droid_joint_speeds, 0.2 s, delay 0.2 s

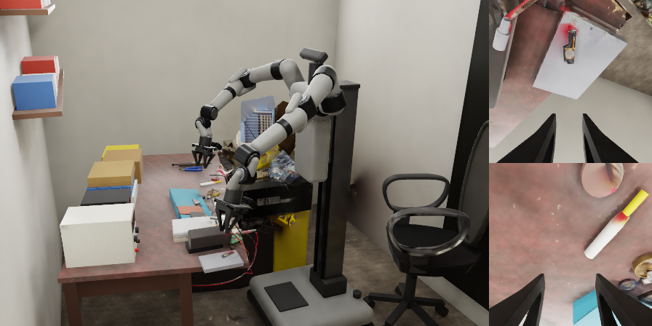R joints -58 59 -70 -101 -110 -51 0, 421 -232 88, 23 14 -96, -55 83 -1, 44. L joints -69 39 -80 -35 -64 -44 -13, 526 435 113, 31 15 -94, -43 90 0, 22. Camera 925 1694 822, -33 -88 -34, -94 35 0

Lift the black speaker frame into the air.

[-0.05, -0.24, -0.09, -0.04, -0.37, -0.02, 0.31, 0.51, 0.00, 0.00, 0.00, 0.00, 0.00, 0.00, 0.00, 0.75]
